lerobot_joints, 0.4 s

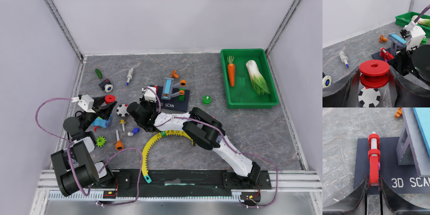R joints 62 139 97 8 68 34, 387 112 54, 96 -18 -24, -19 -98 -2, 12. L joints 27 72 14 79 64 -18, 299 279 205, 77 -62 15, -63 -78 0, 43. Camera -149 24 948, 48 4 -88, 1 -100 -4
{"right_j1.pos": 61.9, "right_j2.pos": 139.1, "right_j3.pos": 96.7, "right_j4.pos": 8.0, "right_j5.pos": 68.4, "right_j6.pos": 34.0, "right_grip.pos": 14, "left_j1.pos": 27.3, "left_j2.pos": 72.1, "left_j3.pos": 13.6, "left_j4.pos": 78.9, "left_j5.pos": 64.1, "left_j6.pos": -17.8, "left_grip.pos": 53}

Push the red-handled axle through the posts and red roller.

{"right_j1.pos": 64.9, "right_j2.pos": 137.3, "right_j3.pos": 95.1, "right_j4.pos": 2.5, "right_j5.pos": 69.1, "right_j6.pos": 38.1, "right_grip.pos": 8, "left_j1.pos": 27.3, "left_j2.pos": 72.1, "left_j3.pos": 13.6, "left_j4.pos": 78.9, "left_j5.pos": 64.1, "left_j6.pos": -17.8, "left_grip.pos": 35}
